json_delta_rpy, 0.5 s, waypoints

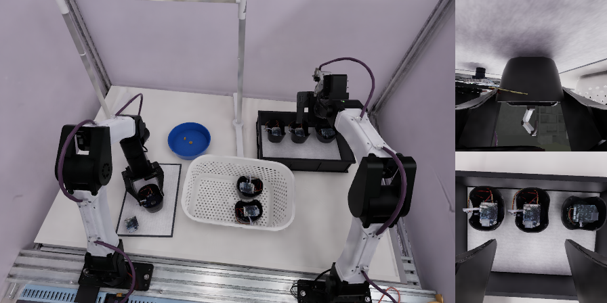R 526 -243 165, 71 9 -70, 12 -99 0, 78. L 237 263 45, -42 -22 -88, 53 -85 -4, 68. Camera -128 1 874, 56 3 -83, 9 -100 3

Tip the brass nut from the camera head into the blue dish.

{"right": {"position": {"x": -0.2, "y": 0.0, "z": -0.1}, "grip": 0.89}, "left": {"position": {"x": 5.4, "y": 0.9, "z": -3.4}, "rotation": {"roll": -0.8, "pitch": -1.3, "yaw": 0.0}, "grip": 0.64}}
